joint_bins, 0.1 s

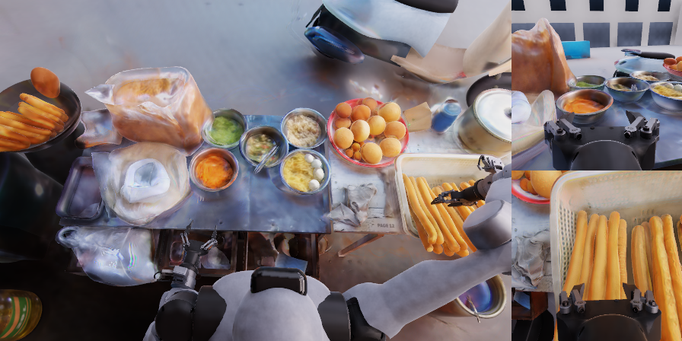R joints -95 -50 -4 67 111 -37 -64, 389 -624 254, 9 15 -98, -4 -99 -15, 67. L joints 131 -69 -42 -139 -19 -6 -2, 309 238 178, 96 -16 -24, -17 -99 0, 90. Camera 13 34 1264, 43 1 -90, 3 -100 0

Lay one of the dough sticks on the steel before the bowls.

125 128 128 129 131 129 130 188 128 128 128 128 128 128 128 255
